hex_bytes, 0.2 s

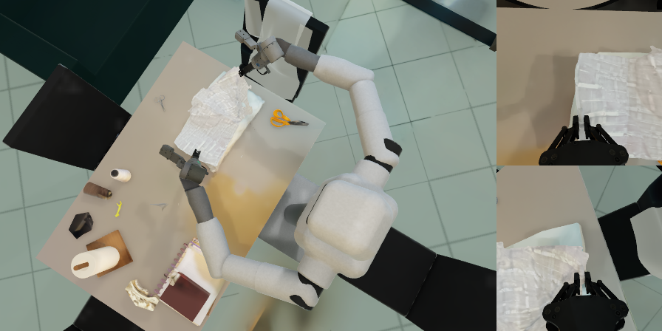R -24 1233 572, -44 90 6, 72 31 62, 9. L -230 1247 209, -16 90 40, 46 -29 84, 9. Camera 1356, 0 99 13, 100 0 0

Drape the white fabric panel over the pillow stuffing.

7E381C8587E27F2800FFF7E47DC85980F7F17F9FFF
